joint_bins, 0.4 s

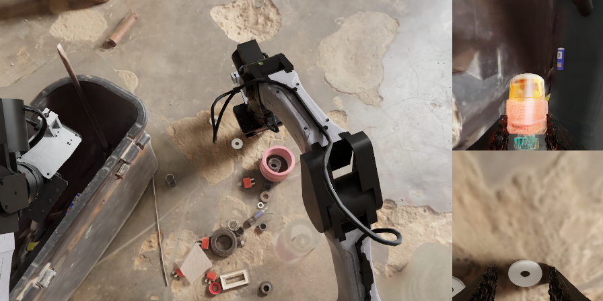R joints 10 137 111 -63 0 0, 451 -149 13, 0 0 -100, 17 -99 0, 40. L joints -4 91 102 -81 -15 40, 339 251 279, 35 23 -91, -60 -69 -41, 29. Camera 130 -11 877, 31 -6 -95, -20 -98 0

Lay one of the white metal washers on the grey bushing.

128 130 131 125 129 128 109 131 140 107 141 128 127 50
